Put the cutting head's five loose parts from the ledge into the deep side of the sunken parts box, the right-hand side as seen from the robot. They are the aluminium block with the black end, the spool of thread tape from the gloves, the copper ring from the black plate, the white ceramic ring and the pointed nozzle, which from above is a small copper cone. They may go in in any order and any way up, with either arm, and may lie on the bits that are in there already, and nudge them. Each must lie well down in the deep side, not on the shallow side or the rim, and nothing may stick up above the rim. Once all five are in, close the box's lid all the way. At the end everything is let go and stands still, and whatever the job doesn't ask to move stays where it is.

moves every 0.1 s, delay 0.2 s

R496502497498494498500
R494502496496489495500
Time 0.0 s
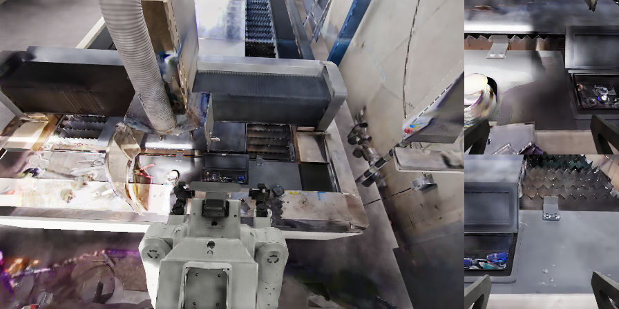C556 R552821401502536593600498498090e546812242 L430822402504536593600498497089e431811243

R493505493493484492500
R496501495495487494500
R494501494495483493500
R488505492492478491500
R485508489490473488500e577485520
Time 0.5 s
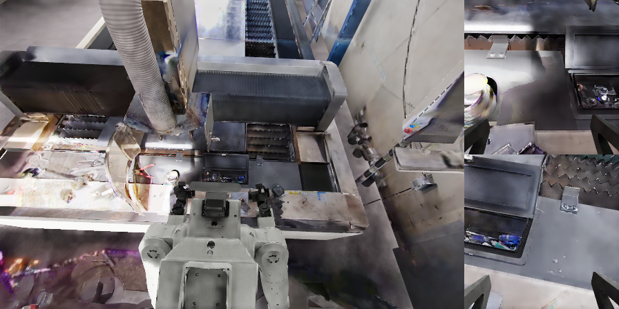C556 R547824398486545588598491520090e562810243 L430822402504536593600498497089e431811243

R487508488489470486494e585480529
R485507488488467485494e589476538
R483509486487465484495e592471549
R483511484486462483500e594465559
R483512483484460482500e593460570
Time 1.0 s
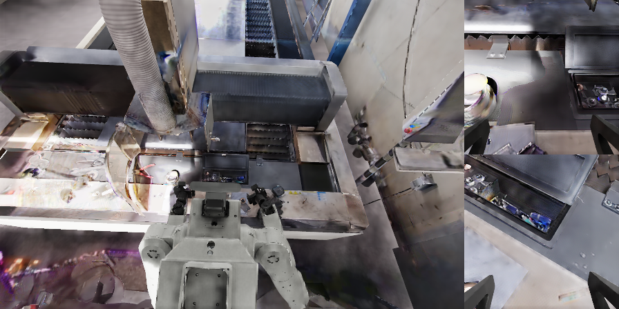C556 R540828393464559572583485554083e585805250 L430822402504536593600498497089e431811243

R484515481483457480500e590456580
R486515481482455479500e584453590
R488515480482454478500e575453597
R491514481482454477495e563454600
R494514482482454476495e550458601
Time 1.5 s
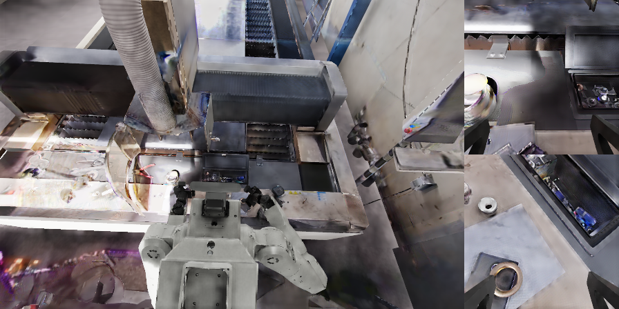C556 R530832388449574544553486584082e606797267 L430822402504536593600498497089e431811243

R497513483483457477500e538464594
R499513483483459478500e528469589
R503510487486465480500e521473577
R506508490488470482500e515477566
R509504495491477485500e512481552
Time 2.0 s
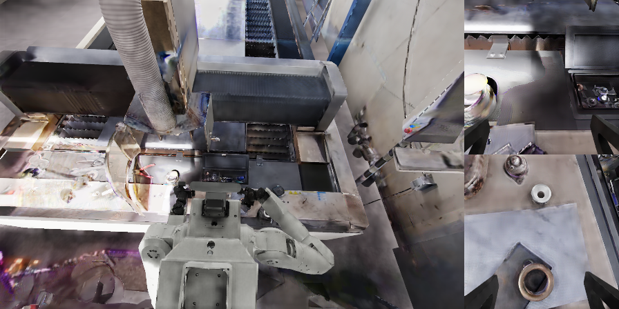C556 R524836382450585516520493598076e616791287 L430822402504536593600498497089e431811243

R510501500494484489500e509485538
R509498504497490493500e506489525
R507495509501497497500
R504495507
R502498502
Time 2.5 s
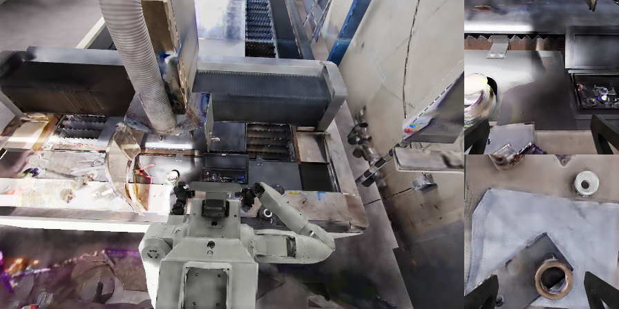C556 R526838381459591500499500600076e620787300 L430822402504536593600498497089e431811243

R500498500
R500498501
R500498501
hold
R499508503500500500481
R499517505500500500481
R499520503499500500491
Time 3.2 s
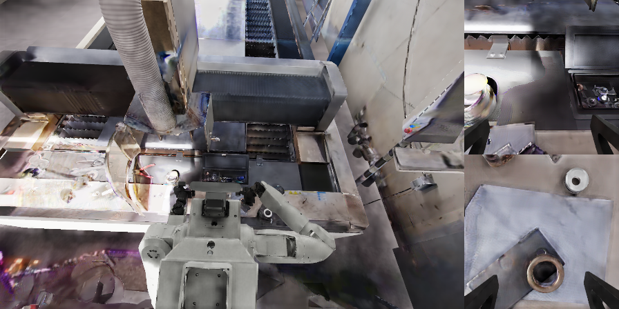C556 R526838381460591500499500600067e620787300 L430822402504536593600498497089e431811243

R497517500
R498509500500500500460
R499503500501500500460
R499501500500500500460
R499501500500500500463
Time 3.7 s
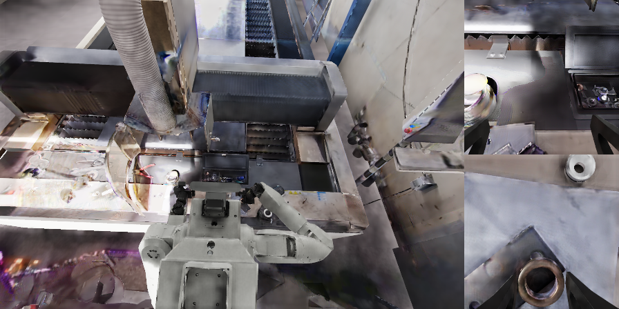C556 R526844382460592500499500600039e618788300 L430822402504536593600498497089e431811243

R499501500500500500463
R499501499500500500463
R499488500
R498476500
R497469508
R496467518
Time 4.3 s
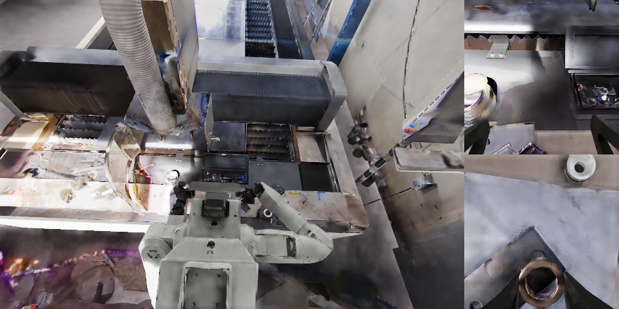C556 R526841381460592498499502600039e617788303 L430822402504536593600498497089e431811243

R492479538502501499490
R487491549501501498490
R480500560501502497490e462518547
R477500564501502498490e458517549
R475505566501502498490
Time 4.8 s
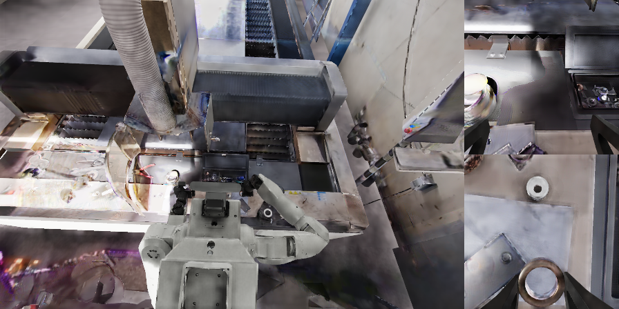C556 R523836396464593498499501600039e612789315 L430822402504536593600498497089e431811243

R477509565501501498490
R480517557501501498490
R483523551
R486521539501501499490
R488520530
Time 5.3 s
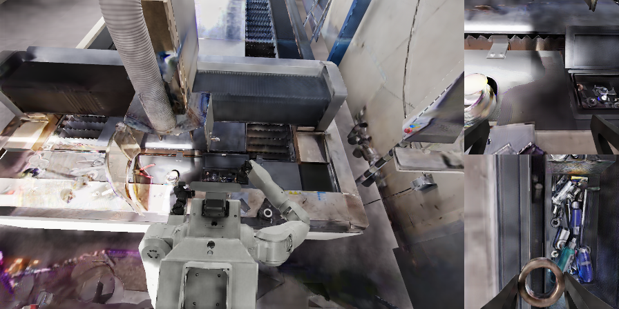C556 R515845428468595501503500600039e593795335 L430822402504536593600498497089e431811243

R490512519
R494506514500500499490
R497500508
R499496506
R500497503
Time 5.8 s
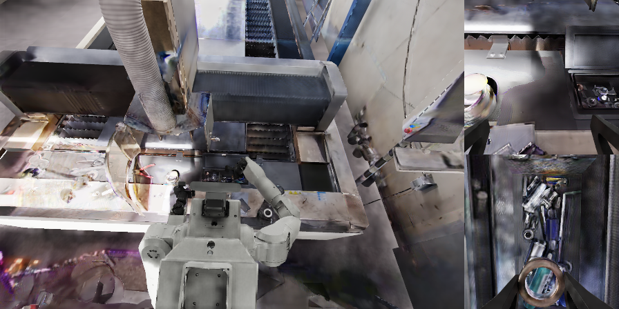C556 R511852433470595500502500600039e585796341 L430822402504536593600498497089e431811243

R501498502
R500498502
R500498501
hold
hold
hold
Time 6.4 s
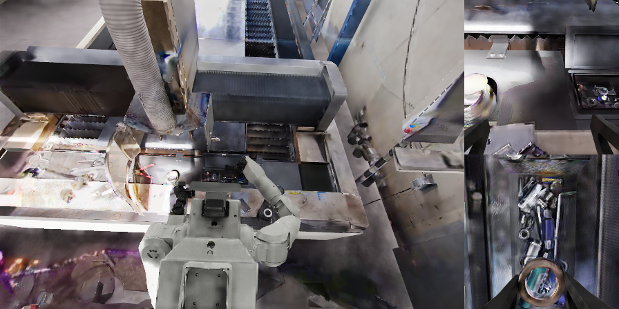C556 R512851434470595501502500600039e584796342 L430822402504536593600498497089e431811243

R500512501
R500524502
R499531501
R498531497
R498528496
R499524497
R499519498
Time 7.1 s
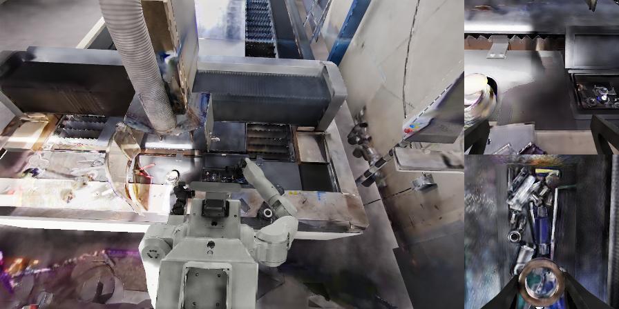C556 R512862436470595501503499600039e581798341 L430822402504536593600498497089e431811243

R499515498
R499509498500500500514
R499505498500500500512
R499502499500500500511
R499502499
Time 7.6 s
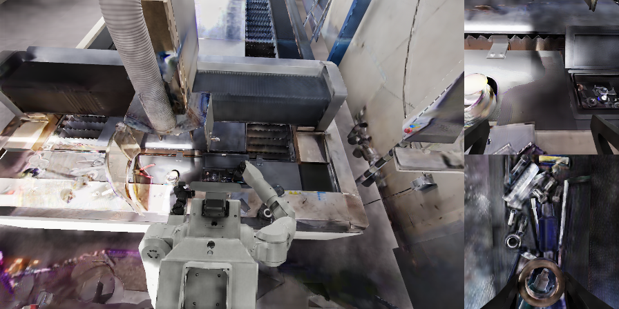C556 R512867435470595501503500600047e579799340 L430822402504536593600498497089e431811243

R499502498
R500502499
hold
R500486500
R500472500
R499453500
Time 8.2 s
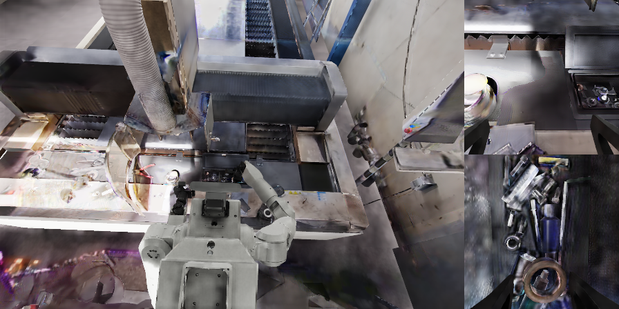C556 R512867435470595501503500600049e580798341 L430822402504536593600498497089e431811243

R501441503
R494446498502499501500
R485456491502498502500
R468470475500496502500
R454480461499494503500
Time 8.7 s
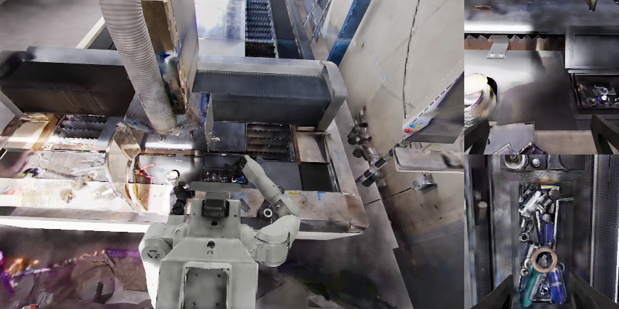C556 R509843435469595502502498600049e584795342 L430822402504536593600498497089e431811243

R445485456499493504500
R443487456499493504500
R445492458499493504507
R447496459499493504507
R456500465499495503508
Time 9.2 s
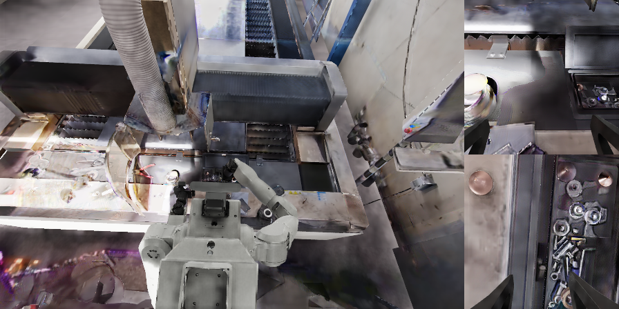C556 R484836416464593497492500600052e580798341 L430822402504536593600498497089e431811243

R463502471499496503500e478515489
R476501482500498502500e483512490
R483501486500499502500
R492499492
R499499498
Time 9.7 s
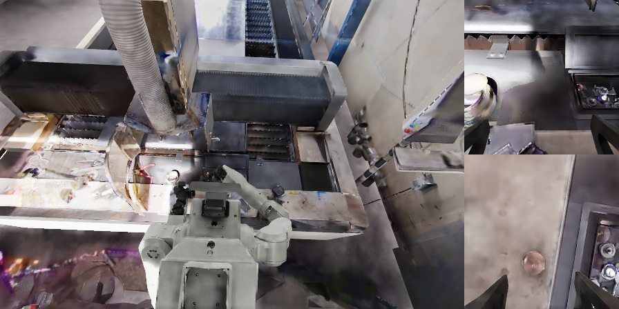C556 R467838403460592493485500599059e571804338 L430822402504536593600498497089e431811243

R501499501
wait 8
R500508501500500500495
R500515501500500500495
R500519500
R500522498
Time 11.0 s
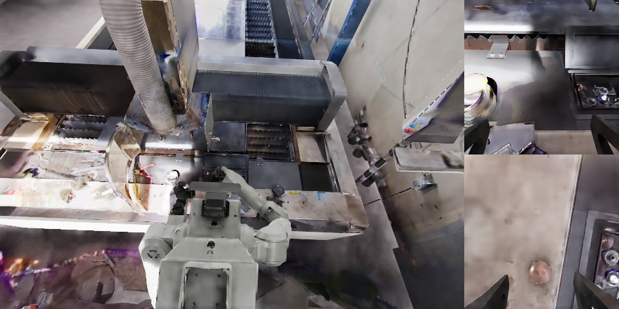C556 R467838404460592495485499599054e570805337 L430822402504536593600498497089e431811243

R498518497
R497513498e490508491
R498507498499499500460e491506493
R496504496498499500460
R497502496499499500461
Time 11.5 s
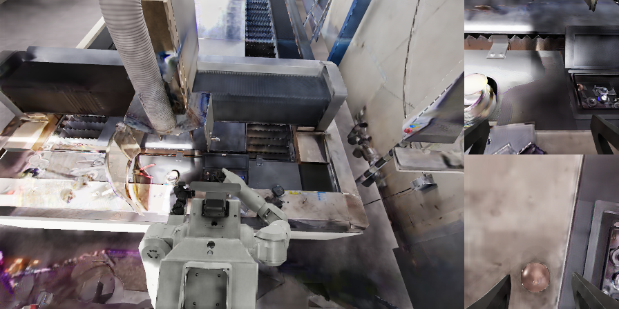C556 R468845405460592496486498599040e569806334 L430822402504536593600498497089e431811243

R498501498500499501477
R498501498499499501477
R499501499499500500477
R499487499
R499473499
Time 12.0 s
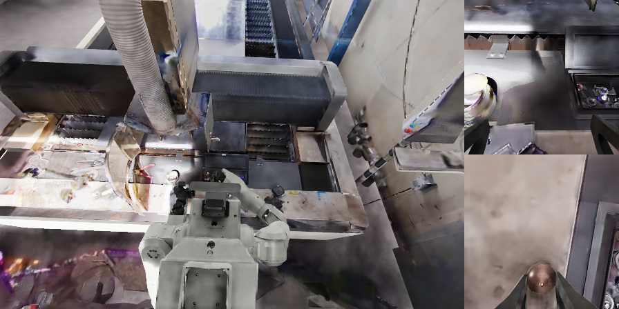C556 R468846404460592495485499599025e568807334 L430822402504536593600498497089e431811243

R504465505
R509464512
R526481525499504499490
R537495533498507498490
R546512539497508498490
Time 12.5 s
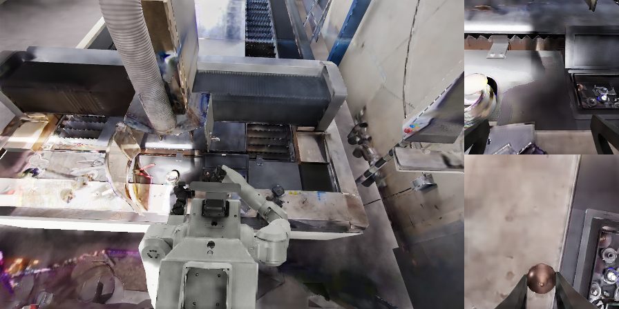C556 R470833406460591493486501599025e570804338 L430822402504536593600498497089e431811243

R550521540496507498490
R548528538495507498490
R544531535496506497490
R534527529497505498490
R527521524498504499490
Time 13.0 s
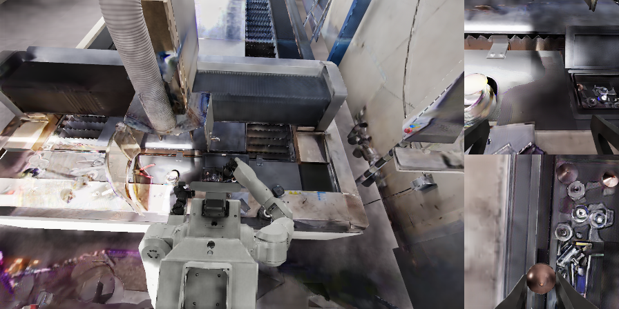C556 R493844424463592492498508600025e576800340 L430822402504536593600498497089e431811243

R517513516498503500490e504494507
R508507510e504494507
R504500506
R502499503
hold
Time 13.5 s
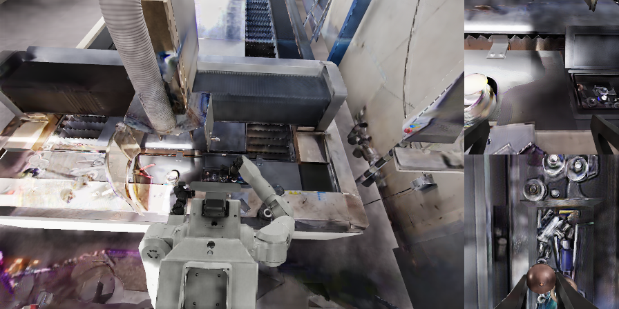C556 R501850431463593491502511599025e576799343 L430822402504536593600498497089e431811243

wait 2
R500512500
R500524500
R501531500
R499532497
R497527497
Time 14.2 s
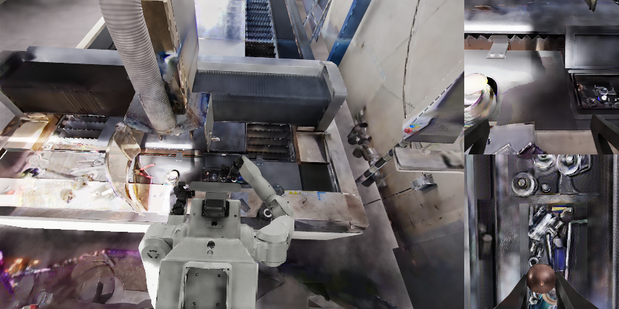C556 R503856433463593492503509600025e575799343 L430822402504536593600498497089e431811243

R497522498
R498517498
R499514498
R499507499500500500514
R499503499500500500513
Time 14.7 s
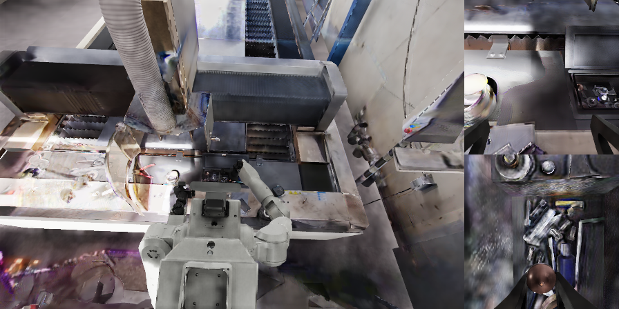C556 R502866432463593492503510599025e572801341 L430822402504536593600498497089e431811243

R498501499500500500512
hold
hold
hold
hold
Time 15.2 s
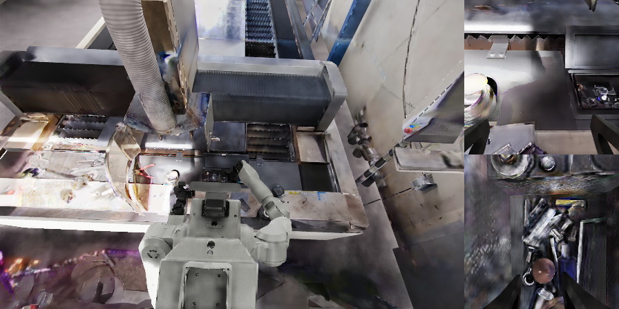C556 R502867432463592492503510599036e572802341 L430822402504536593600498497089e431811243

R500486500
R500472500
R500452500
R501441500
R503442492502499500500
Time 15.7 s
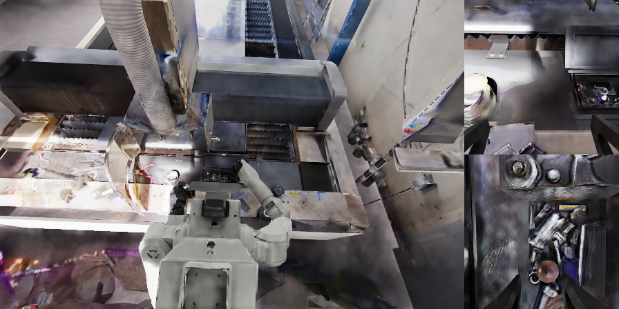C556 R500860430463592490502512599036e575801341 L430822402504536593600498497089e431811243

R504447481504498501500
R505464458504497501500
R506480441503496501500
R506498431502495501516
R505506432503495501516e534505455
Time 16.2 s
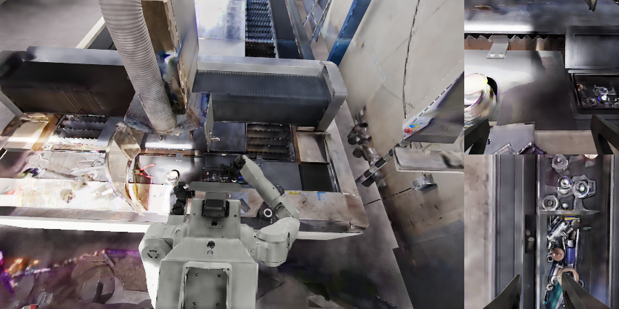C556 R500835418461592495499505600036e586798336 L430822402504536593600498497089e431811243

R504508444503496501515e527503461
R505507454502497500508
R503505470501498500507
R502503481
R502500493
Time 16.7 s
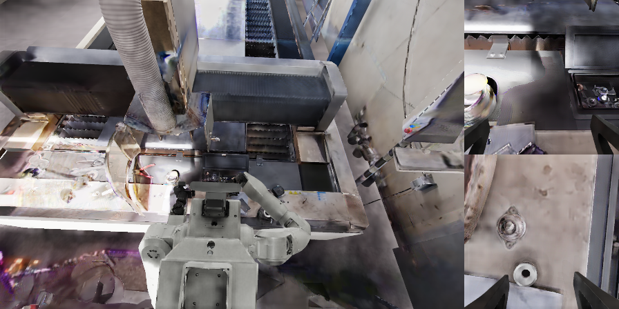C556 R500839392460591495492501600059e597800319 L430822402504536593600498497089e431811243

R502500498e500502494
R503500501e499502496
hold
hold
R499500498
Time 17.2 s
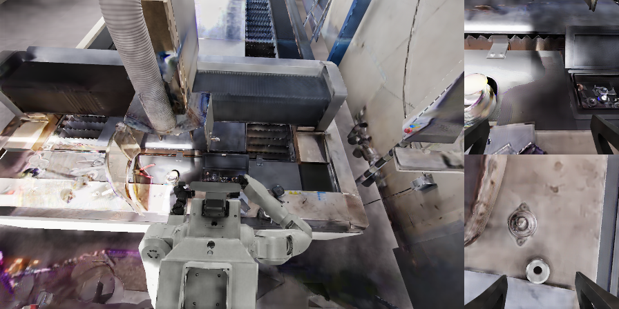C556 R502838392460592497493500600060e598800316 L430822402504536593600498497089e431811243

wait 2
L501500500e500500501
L503499502500503502500e500501502
L506497504500506504500e499502505
L509496506500509507500e499504508
L510496507499511509500e499505511
L511497507498512510500e499506513
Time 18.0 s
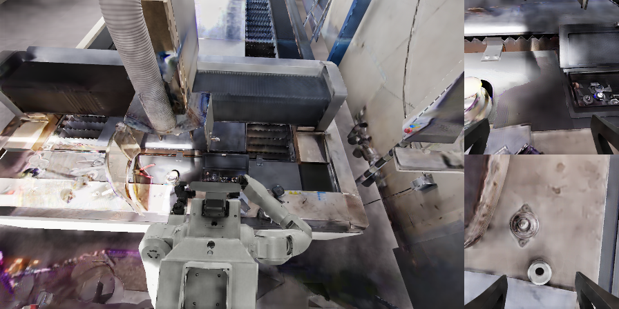C556 R501838391460592497492500600060e598800316 L433821403509536593599503489089e431812245

L509499507497513511500e498506515
L510500506495514512500e497507517
L506503504493514513500e497507519
L504505503492513514500e497507519
L499507501491512514500e497507520
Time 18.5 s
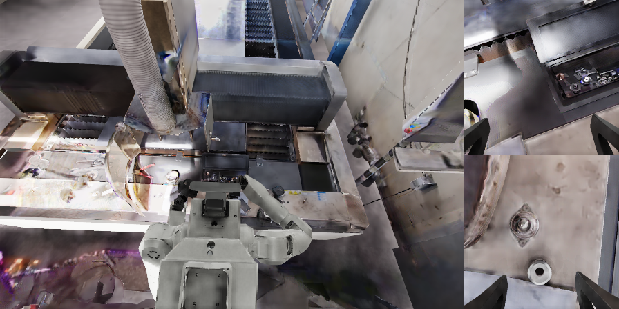C556 R501838391460592497492500600060e598800316 L439822405524547585591520463089e431815251

L497508499489511513500e497507520
L492509497487509513500e497506521
L488508495487507512500e497506521
L485506495487504511500e497505520
L483505493486502510500e496505520
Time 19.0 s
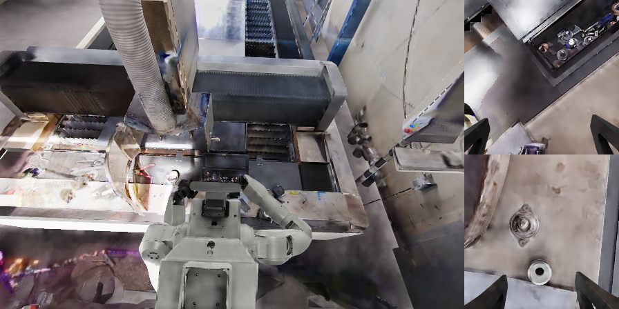C556 R501838391460592497492500600060e598800316 L437828402524571566574530440089e430818261

L484503493487501508500e497504520
L483500493488500507500e497504518
L483500492489499506500e497503516
L485499494490498505500e497503515
L487498495492497504500e498502513
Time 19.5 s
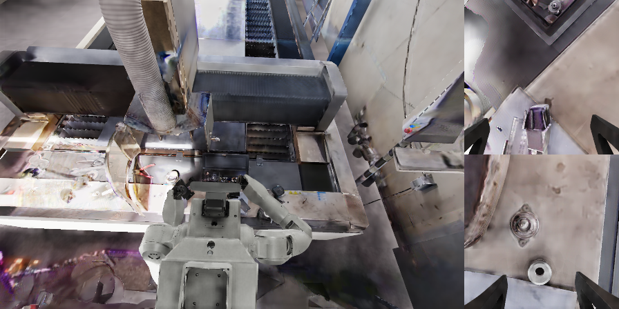C556 R501838391460592497492500600060e598800316 L430830397515586548569526432089e429820269

L490497496494497503500e498502511
L493498497495498502500e499501508
L495498498497498501500e499501505
L497498501e499500503
L498499501
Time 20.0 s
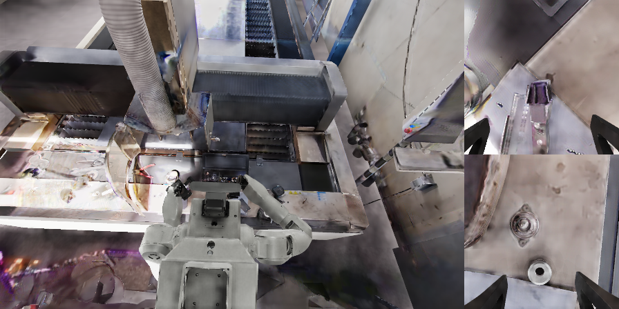C556 R501838391460592497492500600060e598800316 L426830395509592539570522432089e429820273

hold
hold
hold
R500506500501500500495 L500510506497498496464
R499511499501500500495 L502520511493497492464
R499515498 L504522512494497493473e522503519
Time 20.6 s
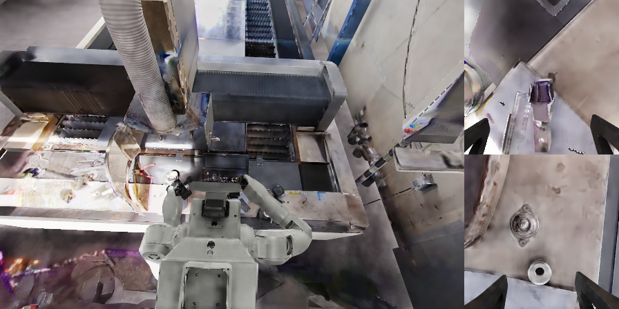C556 R501839391460592497492499600057e598801316 L425832396511593536572518433065e431821276

R499515498 L506517509498499496493e526502512
R501514500 L509515505
R501513500e493507492 L508518503
R501510500e492507492 L503517502
R498509498 L504515502
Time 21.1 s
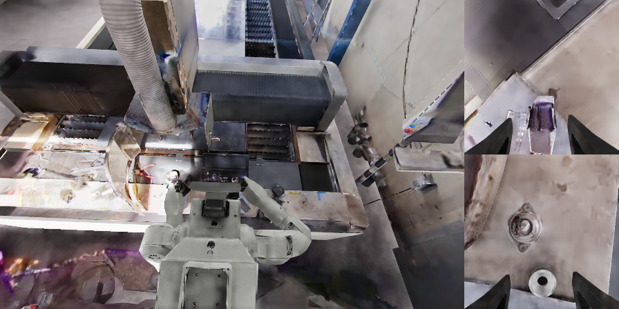C556 R501844391460592498492499600055e597802313 L427840400515593533574512434048e436821280

R499505499499500500460 L504508501500500500460
R501503501499500500460 L504504500500500500460
R502502503500501500460 L502501499500500500467
R502502503501501500476 L502501499500500500472
R501502503501501500476 L502500499500500500472
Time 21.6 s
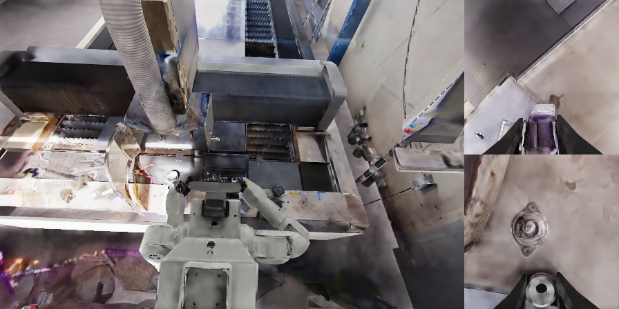C556 R500846389460591496491501600025e595804312 L427843400515593533574511434029e437821279

R501502503501501500476 L502500500500501500472
R501488502 L501489500502501501490
R501475502 L501477500503500502490
R500467506 L501466505505500504490
R499461515500500500490 L503463510506501505490
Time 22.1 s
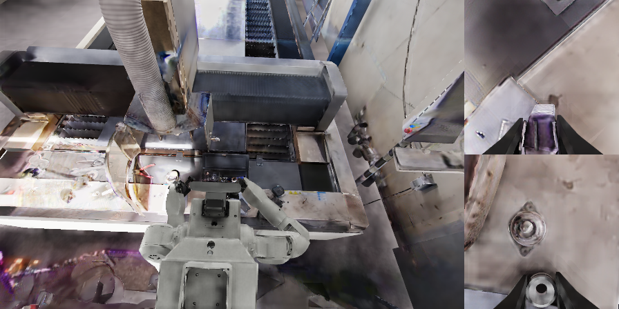C556 R500844389460591496492501600025e595803314 L428840400513593534574514434029e437821280

R496475532499502499490 L502472514506510504490e492501513
R493489545497503499490 L502483514505517502490e483501513
R489503557496505500490 L503492516504522502490
R486509559495505500490 L501495517504524503490
R486518555496503500490 L502496520504523503490
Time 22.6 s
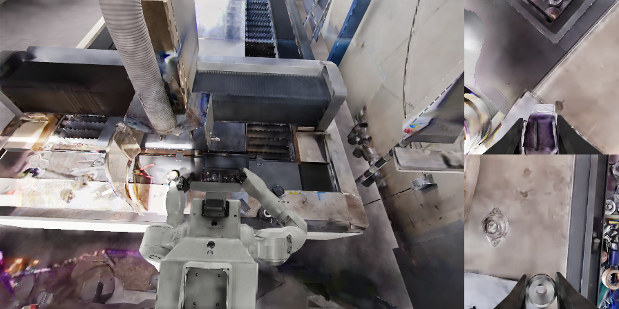C556 R500836409462592495498504600025e588801328 L431830405518590539555523420029e430821285

R486524550496502500490 L504496521504521503490e458496519
R489525538497502501490 L503497518503517503490e458495516
R491523529497502501490 L499498515503515503490e460494515
R493516515497501501490e486496513 L495497512502510502490
R495509510e493495511 L497497508502506501490
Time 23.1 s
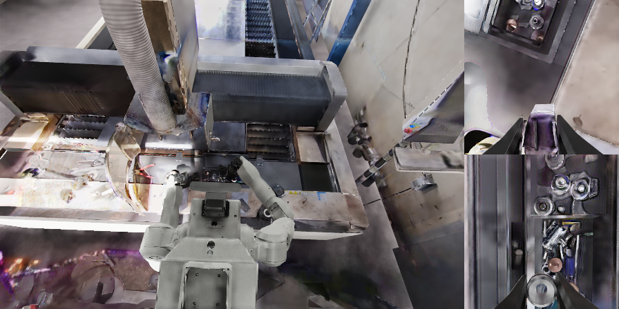C556 R496847429462592493502508600025e576800341 L434829412528589536528528408029e418820291

R498500506 L500498504
R500496503 L503499501e491498501
R499497500 Le491498501
R499498499
R499498499 L496498501
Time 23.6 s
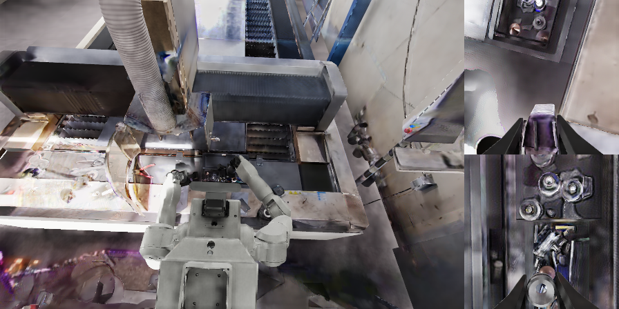C556 R496851432462592492503510599025e573799344 L434829413529589536523530407029e412819293

R499498498 L497498501
R499499498 L498499500
hold
hold
hold
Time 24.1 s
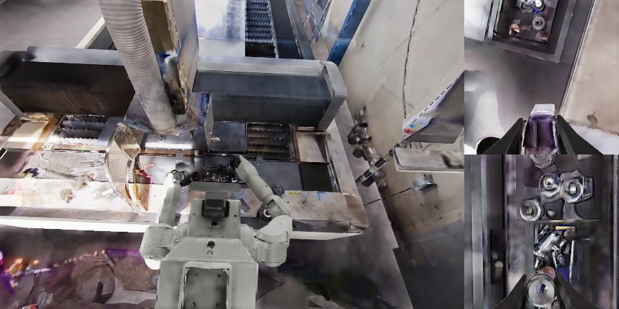C556 R495851432461592492502510599025e572800343 L433829414529589536523530407029e410819293

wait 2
R500511500
R500523499
R500529499 Le486496501
R499533496 Le481495501
R499528497
R498522499
R498516499 L504501500
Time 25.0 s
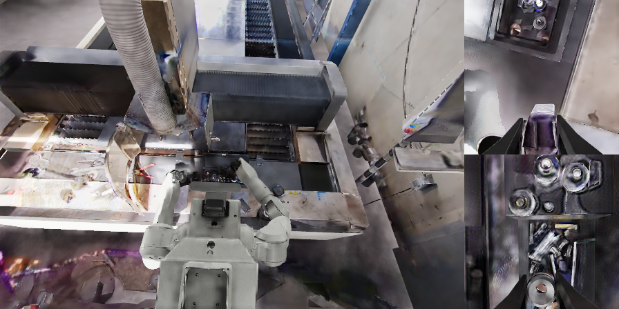C556 R496862432461592492503510599025e570801342 L432829414528589536523531408029e406818293

R498513499 L503500500e481494501
R498507499500500499514 Le481494501
R499503500500500499512 L497501499
R498501500500500500511 L494499502
R499502500 L503500500
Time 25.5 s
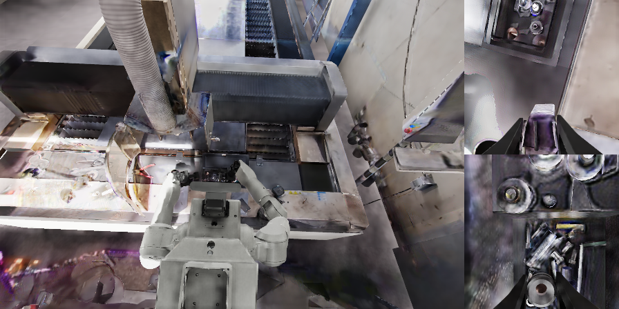C556 R496866432461592492503510599035e568802342 L432829414528589536523530408029e402817293

R500502499 L505501499
hold
hold
R500487500
R500474500
